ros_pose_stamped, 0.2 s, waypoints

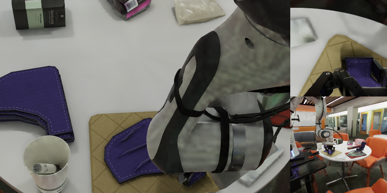R 426 2 30, -1 1 -100, -56 83 2, 49. Camera -14 191 871, 60 -9 -79, -5 -100 8
pose: {position: {x: 0.4264, y: 0.0022, z: 0.0296}, orientation: {x: 0.293, y: -0.956, z: -0.006, w: 0.005}}
gripper: {position: 0.0491}

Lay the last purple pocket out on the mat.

pose: {position: {x: 0.4371, y: -0.0037, z: 0.0228}, orientation: {x: 0.290, y: -0.957, z: -0.002, w: -0.001}}
gripper: {position: 0.0092}
